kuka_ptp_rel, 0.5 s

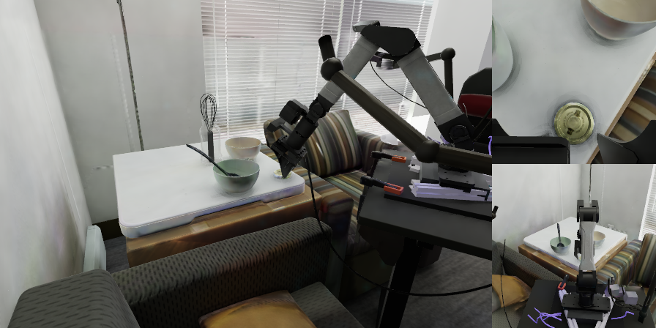R joints 4 129 71 -1 1 1, 453 33 23, 52 3 -86, 5 -100 0, 74. Camera 136 860 407, 47 -79 -38, -86 -51 -1

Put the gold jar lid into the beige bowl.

PTP_REL {A1 -0.10, A2 2.45, A3 3.56, A4 -1.10, A5 -0.05, A6 -0.08}
